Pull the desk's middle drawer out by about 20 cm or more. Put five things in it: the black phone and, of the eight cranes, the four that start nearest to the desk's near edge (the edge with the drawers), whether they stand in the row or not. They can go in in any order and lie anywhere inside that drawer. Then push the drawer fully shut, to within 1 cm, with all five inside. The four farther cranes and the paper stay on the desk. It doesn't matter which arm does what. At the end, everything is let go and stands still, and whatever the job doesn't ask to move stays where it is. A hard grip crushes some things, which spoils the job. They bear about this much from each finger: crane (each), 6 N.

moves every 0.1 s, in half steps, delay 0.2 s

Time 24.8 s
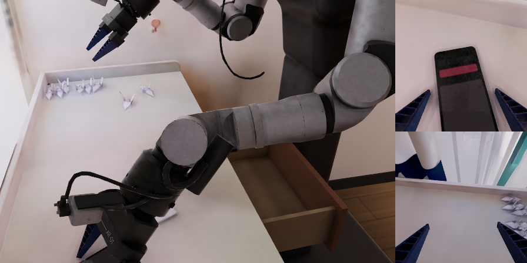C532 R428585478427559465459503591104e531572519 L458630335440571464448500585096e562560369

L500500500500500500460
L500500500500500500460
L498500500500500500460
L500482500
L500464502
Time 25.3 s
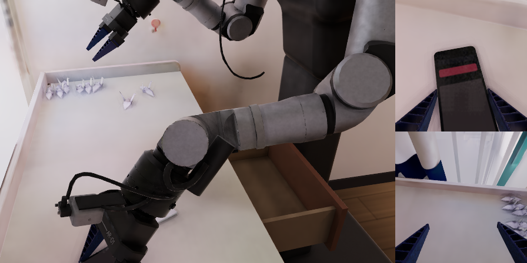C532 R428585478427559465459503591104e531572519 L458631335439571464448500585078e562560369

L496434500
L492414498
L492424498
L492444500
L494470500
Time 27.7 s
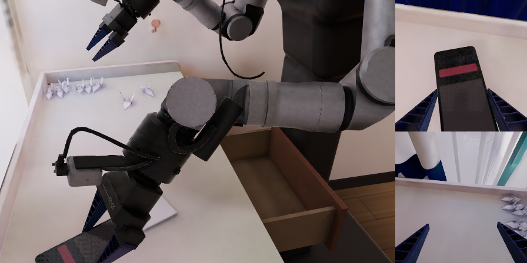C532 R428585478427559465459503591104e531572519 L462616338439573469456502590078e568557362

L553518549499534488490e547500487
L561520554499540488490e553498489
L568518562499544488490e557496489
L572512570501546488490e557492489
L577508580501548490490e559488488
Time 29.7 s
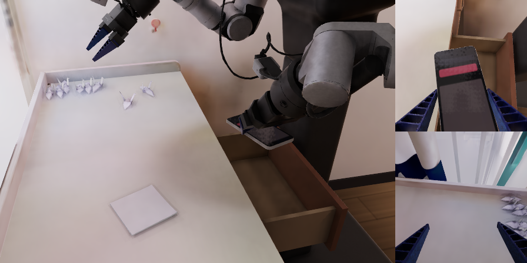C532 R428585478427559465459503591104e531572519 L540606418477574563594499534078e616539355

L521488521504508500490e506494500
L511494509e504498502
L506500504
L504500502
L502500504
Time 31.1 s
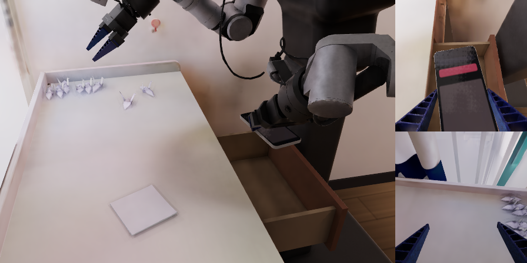C532 R428585478427559465459503591104e531572519 L546612424483571568597500525078e618542358

L500554496
L498566496
L502578496
L502556496
L502556496
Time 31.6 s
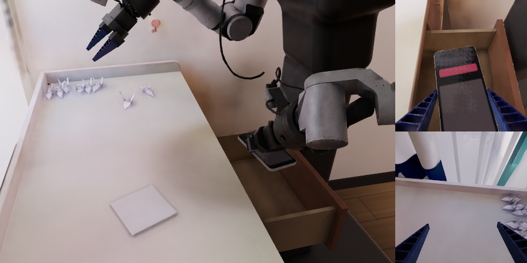C532 R428585478427559465459503591104e531572519 L546628424483571569597500525078e616550363

L500568496
L502578496
L502554496
L504554496
L502568498
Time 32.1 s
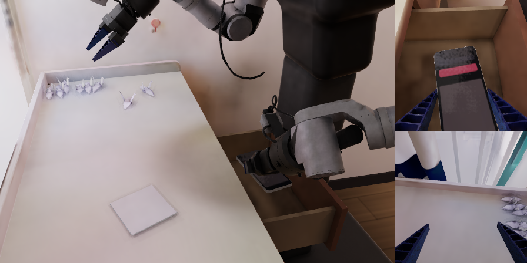C532 R428585478427559465459503591104e531572519 L546643424483571568597500525078e613558368

L504572498
L502558496
L502548496
L502540496
L504534496
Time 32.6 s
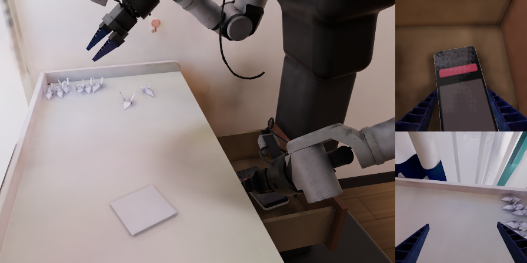C532 R428585478427559465459503591104e531572519 L545658424482571568597500525078e609564373

L502520496500500500514
L502508498500500500514
L502502498500500498513
L504502498
L504480492
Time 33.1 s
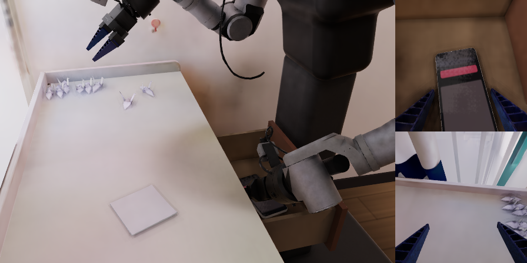C532 R428585478427559465459503591104e531572519 L545662424482570569597500525090e607566375

L505456488
L501426488
L499410490
L495394490
L496386492
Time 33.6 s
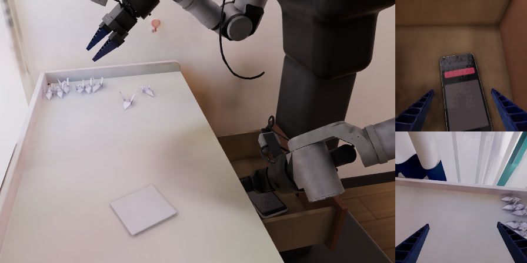C532 R428585478427559465459503591104e531572519 L546652422483571569597499525091e610561370

L494382492
L496384494
L496408494
L498434496
L500468498
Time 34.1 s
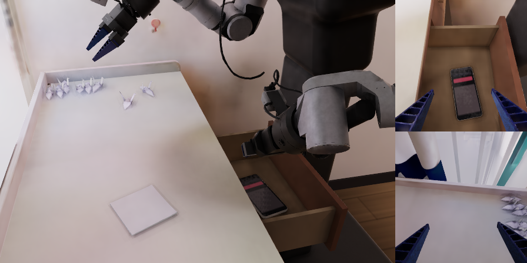C532 R428585478427559465459503591104e531572519 L544624420483571569597499525091e615548360

L502490498
hold
hold
hold
hold
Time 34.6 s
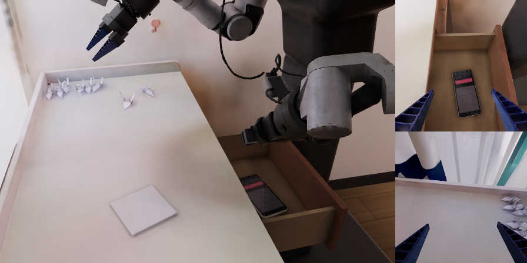C532 R428585478427559465459503591104e531572519 L544618419483571569597499525091e616544357

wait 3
L500500502e502500502
L504500504502500502500e504500502
L506500508504502504500e508498504
L511498511504504504500e510498505
L513498513506504506500e512498507
L517498517508504506500e517498509
L519498517510504507500e517498509
L519498517511504509500e519496511
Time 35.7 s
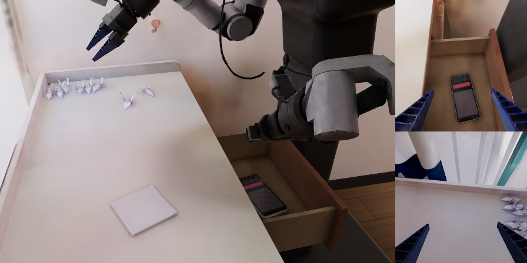C532 R428585478427559465459503591104e531572519 L547617422483567572598502521091e618543358

L521498517511504509500e521494511
L521496519513502511500e523494513
L521496517511500511500e525492515
L521496517511500513500e527492516
L519494515511500515500e527490516
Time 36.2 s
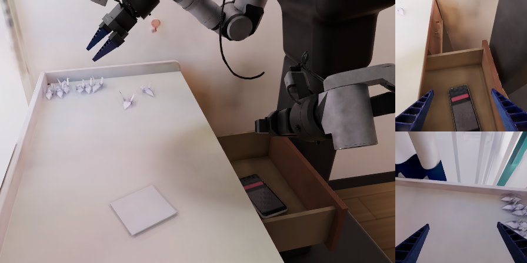C532 R428585478427559465459503591104e531572519 L551614427479557579598511517091e624541361

L519496511509496515500e529488518
L519496509507494518500e531486518
L518498505507494518500e529484520
L518500501505492516500e529484520
L516502497501490516500e529482520
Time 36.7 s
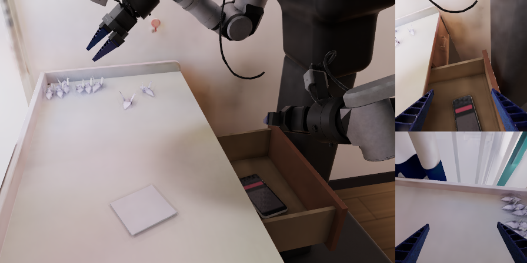C532 R428585478427559465459503591104e531572519 L555611431470546584594526520091e631538365

L516504493499488518500e529480522
L515506489495486516500e529478522
L519510485493486514500e527476522
L519510483491486515500e525478523
L521516479489484513500e525478523
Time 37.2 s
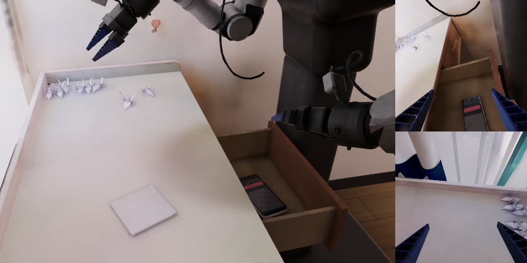C532 R428585478427559465459503591104e531572519 L558610430455540580586543527091e638533370

L523516477487484511500e523476523
L527520474484486507500e521476521
L530522472484488505500e521476521
L532522472482488505500e519476521
L532524470480488503500e517476521
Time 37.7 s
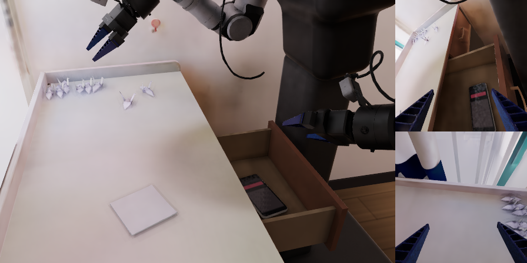C532 R428585478427559465459503591104e531572519 L563613424441542569576557531091e644527376

L536524472480488501500e517476521
L538522472482490499500e515476519
L541522476482492497500e513478517
L537522476482492497500e511480515
L537522478484494497500e509482515
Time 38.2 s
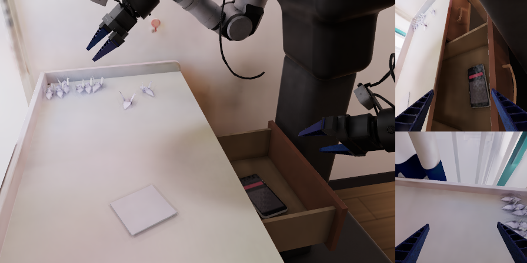C532 R428585478427559465459503591104e531572519 L570617417433550555571565527091e648521380

L537520480486496495500e509484514
L535516482486496495500e507484512
L529514484488496497500e507486510
L525512488492496496500e504492508
L520510493494498496500e502494506
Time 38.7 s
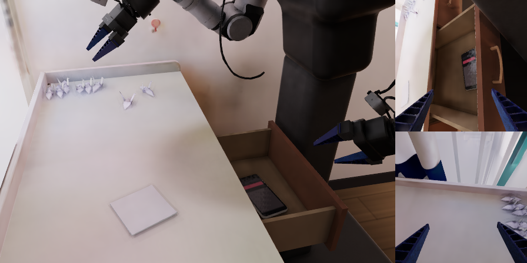C532 R428585478427559465459503591104e531572519 L578621412432558545571567520091e650517383

L514508495e502496504
L508506498e502500504
L506504500
L506504500
L504504498
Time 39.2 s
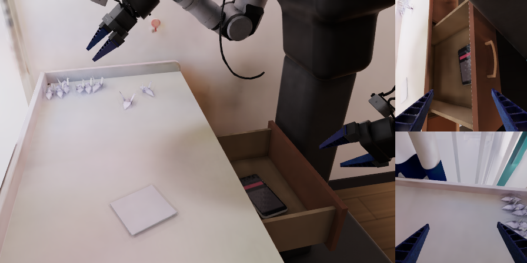C532 R428585478427559465459503591104e531572519 L581622411432560542572567519091e651516384

L504504498
L502502498
L502502500
L507522514500500500460
L514544527500500500460
L518554539500500500460
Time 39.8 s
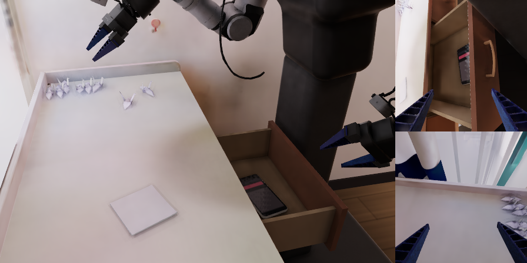C532 R428585478427559465459503591104e531572519 L581623411433561542572567519085e651517385

L518550537500500500467
L514542531500500500479
L509536523500500500491
L509528519
L505516512
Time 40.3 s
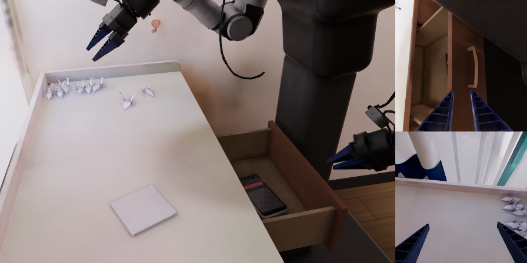C532 R428585478427559465459503591104e531572519 L585635419432561541572567519027e651526392

L505512510
L503514512
L505514512
L503510510
L502510508
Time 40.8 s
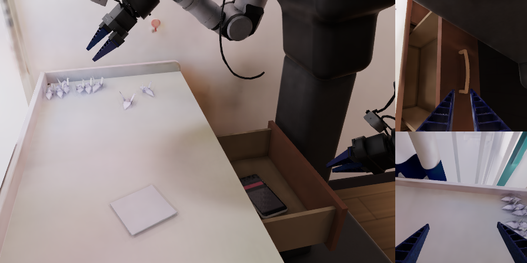C532 R428585478427559465459503591104e531572519 L587639421432561541572567519026e651530395

L503510510
L503510510e501510520
L503508510e501510520
L500504500
hold
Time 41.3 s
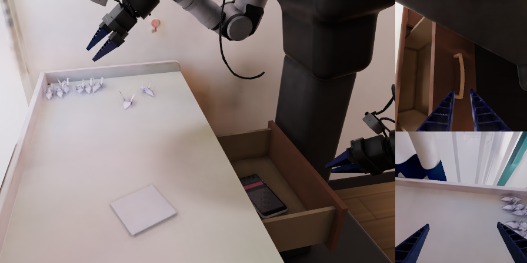C532 R428585478427559465459503591104e531572519 L587642424433561542572567519026e650533397

hold
hold
L484514507
L473526514
L475520514
L481516513
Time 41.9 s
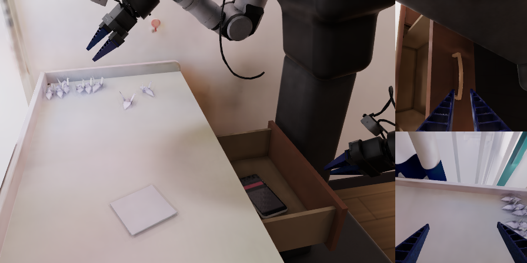C532 R428585478427559465459503591104e531572519 L586644424433561541572567519026e650535398

L483516513
L481514513
L486512509
L488510509
L490508509
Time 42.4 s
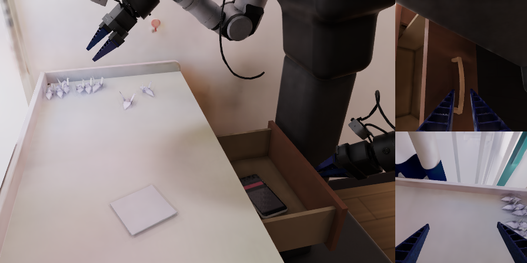C532 R428585478427559465459503591104e531572519 L581648427432561541572567519026e648540399

L490508509
L490508507
L492508506
L494506506
L496502506500500500474
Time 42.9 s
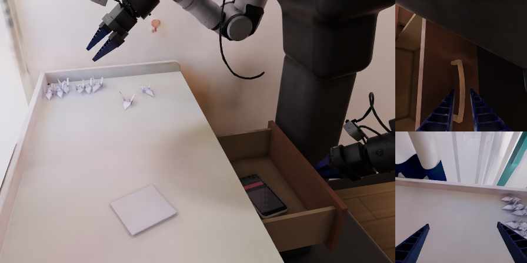C532 R428585478427559465459503591104e531572519 L579650428432561541572567519026e647542400

L498500504500500500474
L498500502502500500487
L500500502500502500492
L500500504500502500492
L500500504500500500492
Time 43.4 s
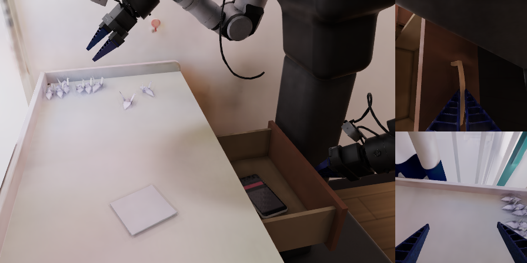C532 R428585478427559465459503591104e531572519 L578650429432561541572567519009e646543400

L500500502
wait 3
R504508508e506502504
R522526529502500496500e523508517
R544550560501500490500e546516531
R563568586503502488500e569518546
R582578605505502488500e589516555
R599574610507500488500e604510558
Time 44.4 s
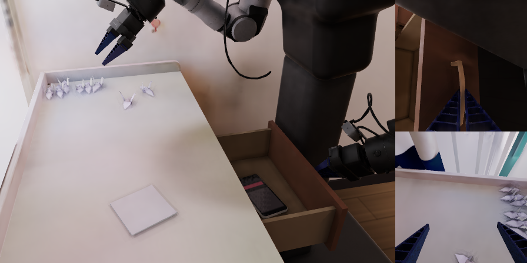C532 R435592486430562465458504591104e538574524 L578650429432561541572567519009e646543400

R609566614509502485500e608500558
R613554608511500487500e607490554
R610540594511498489500e603482546
R597526578510498491500e588478539
R576516558508498494500e568478528
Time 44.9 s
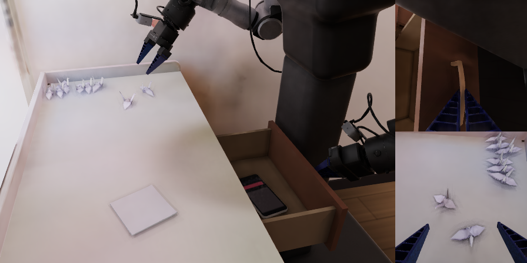C532 R461609512438572469457503590104e562575537 L578650429432561541572567519009e646543400

R544508535506498496500e539486516
R517502515e514494507
R504498504
hold
hold
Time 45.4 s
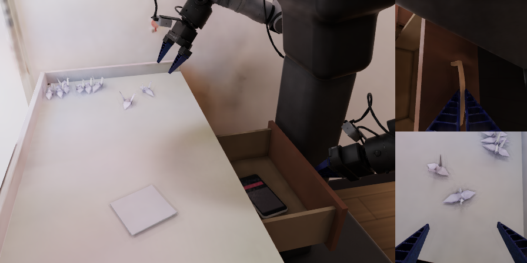C532 R474612522442576471456500590104e575571542 L578650429432561541572567519009e646543400

hold
hold
R486512495498498502460
R471526488496494506460
R465534480494492508460e487496517
R469534478494494506460e485494523
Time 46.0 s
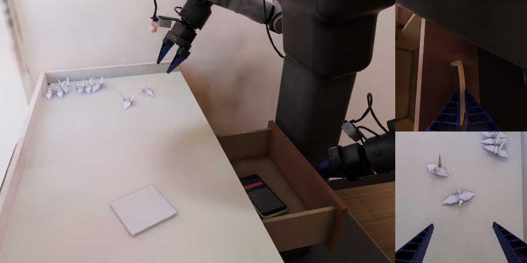C532 R472613521441575470455500589081e574571542 L578650429432561541572567519009e646543400

R475532483496494504471
R483520487498496502487
R487516491498498502500
R487516489e489496513
R489518489e489494517
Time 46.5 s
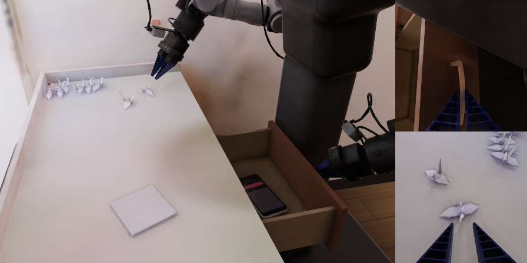C532 R465620518439571465451500587031e571571545 L578650429432561541572567519009e646543400

R492514492
R494512492
R492512494
R492512492
R492512492
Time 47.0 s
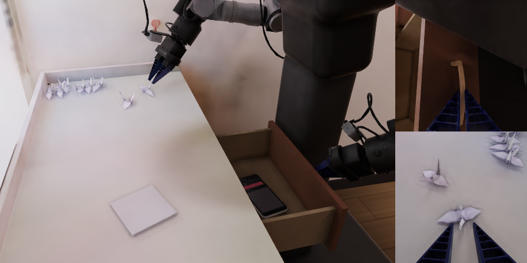C532 R463623516439571465451500587031e569571546 L578650429432561541572567519009e646543400

R496510492e492498508
R498504494e497496510
hold
hold
hold
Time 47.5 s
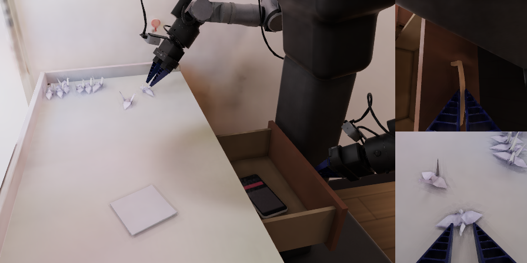C532 R461624515438570465450500587031e568570547 L578650429432561541572567519009e646543400

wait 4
R500502500500498500476
R500500500500498500476
R500500500500500500487
hold
hold
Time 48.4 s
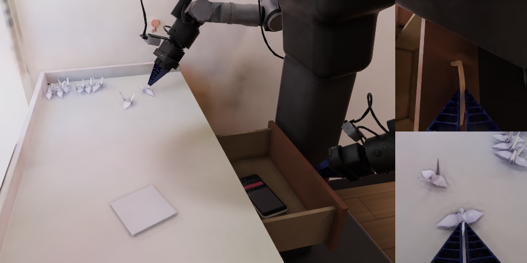C532 R462625516439571464450500587006e568570547 L578650429432561541572567519009e646543400

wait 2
R500482498
R500466498
R496442504
R496428506
R494436502
R496454502
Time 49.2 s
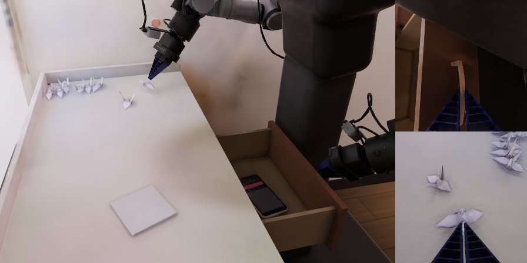C532 R462617515440571464450501587005e567570549 L578650429432561541572567519009e646543400

R496476502
R496490502
hold
hold
hold
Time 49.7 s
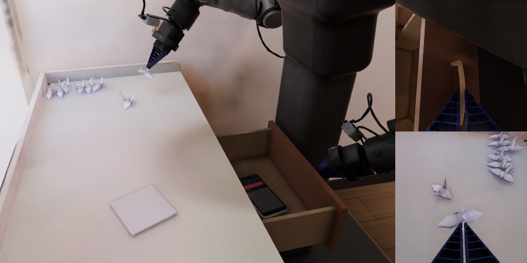C532 R462610515439571464450501586005e565569551 L578650429432561541572567519009e646543400

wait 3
R500500494498498500500e498500500
R500502468496494500500e492504494
R502506430494488498500e483508489
R507508389490480497500e473512482
R516506359488474497500e464514474
R528504334488470497500e460516468
R543498315486464497500e454516465
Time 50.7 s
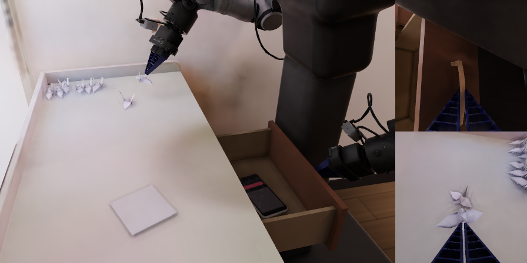C532 R462610499444569454441505581005e561570548 L578650429432561541572567519009e646543400

R560494304486458497500e449514459
R578490301490454499500e447512455
R599486304492452500500e445508453
R619484315494450500500e445504451
R634488334498448502500e447502451
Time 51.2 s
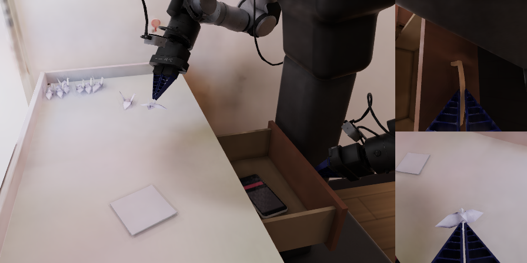C532 R477609452465564432418514555005e549574538 L578650429432561541572567519009e646543400

R646492355500448504500e449498451
R653498381502448506500e453494453
R653506405504450508500e455492455
R644514431507454510500e459490458
R634520454509458512500e466490462
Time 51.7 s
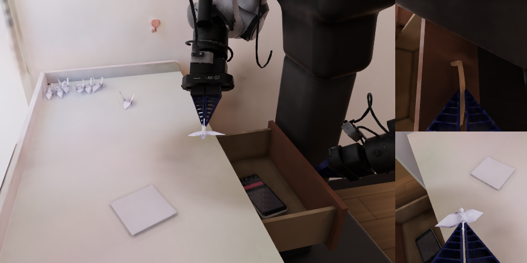C532 R511606415496563422402511514005e536573526 L578650429432561541572567519009e646543400

R619524473509462512500e470488466
R601526488509468510500e474490471
R578526497506474508500e481490477
R556520501504480506500e485492483
R532514502504488504500e491496488
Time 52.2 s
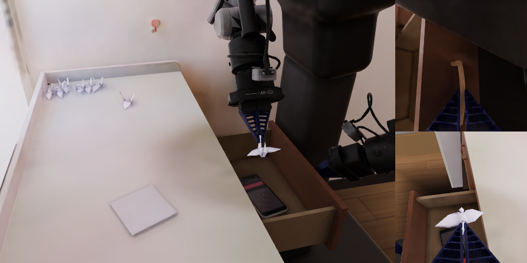C532 R541611406515569429402502482005e528571518 L578650429432561541572567519009e646543400

R516506501e498498494
R506504500
R504504500
hold
hold
